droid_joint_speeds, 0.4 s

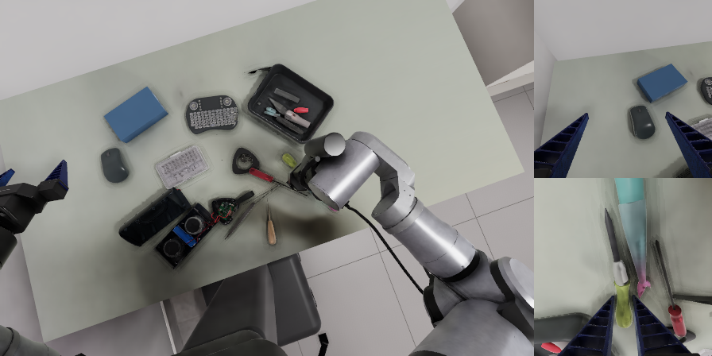R joints 0 -53 12 -118 -46 76 93, 284 -305 14, 14 7 -99, -43 90 0, 24. L joints -7 8 6 -137 15 84 92, 435 211 195, 79 -14 -60, -16 -99 2, 103. Camera 214 -191 702, 11 -4 -99, -33 -94 0

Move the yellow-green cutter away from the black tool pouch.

[0.00, -0.02, -0.02, -0.04, -0.03, 0.04, 0.02, 1.00, -0.01, -0.08, -0.02, 0.00, -0.09, 0.06, -0.11, 0.04]
